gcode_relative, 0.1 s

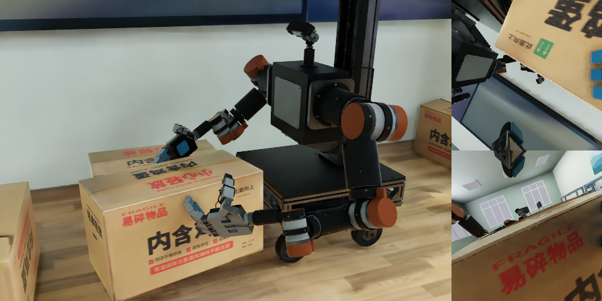R 512 -70 486, -24 96 13, -50 -24 83, 142, tips -101 -34 150, -170 -208 120, -142 -229 116, -111 -246 116. L 500 341 485, -44 -81 39, 34 -55 -76, 142, tips -104 36 147, -155 202 129, -124 216 129, -94 233 127. Camera 938 1619 1111, -32 -88 -34, -94 34 0

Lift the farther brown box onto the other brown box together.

T1 G91 G1 X-0.5 Y-0.1 Z3.0
T1 M100 (index) -0.8 -1.0 -0.9
T2 G91 G1 X0.8 Y0.1 Z2.4 A0.0 B0.0 C0.0 S144.5
